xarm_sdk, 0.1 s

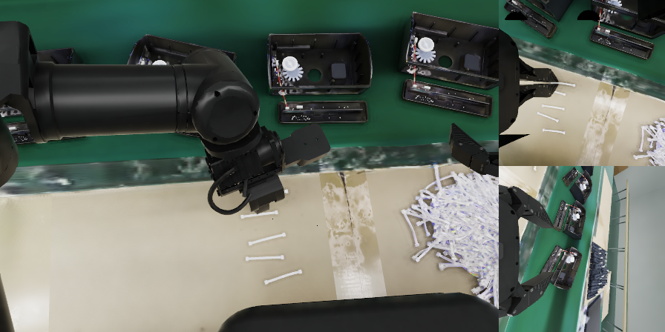R 374 -348 146, 79 21 -58, 25 -97 0, 108. L 283 20 26, -1 0 -100, -95 -30 1, 4. Camera 149 43 778, 25 -2 -97, -8 -100 0
right.set_servo_cartesian([373.8, -348.1, 145.8, 179.9, -54.4, 14.7])
right.set_gripper_position(850)
left.set_servo_cartesian([283.3, 19.9, 26.2, 179.3, 0.4, -72.5])
left.set_gripper_position(30)

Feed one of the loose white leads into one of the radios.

left.set_servo_cartesian([288.2, 19.4, 49.8, 180.0, 0.0, -72.6])
left.set_gripper_position(0)
